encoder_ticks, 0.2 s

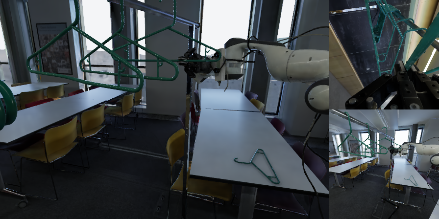R joints -5 30 2 -64 97 76 6, 657 237 680, -19 97 13, 17 -10 98, 9. Camera 56 728 710, 79 -55 -28, -57 -82 1
1992,2390,2066,1318,3149,2908,2113,9

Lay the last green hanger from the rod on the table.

1977,2381,2069,1306,3153,2876,2109,0
